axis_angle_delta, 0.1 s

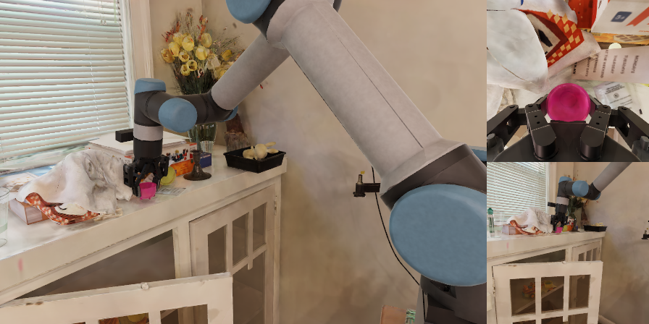R 758 -161 29, 16 -4 -99, -21 -98 0, 52. Camera 127 583 359, 40 -88 -26, -91 -41 0

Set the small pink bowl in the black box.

position: -0.3 -0.2 3.5; rotation: -0.12 -0.41 -0.91 0.1; gripper: 1.2
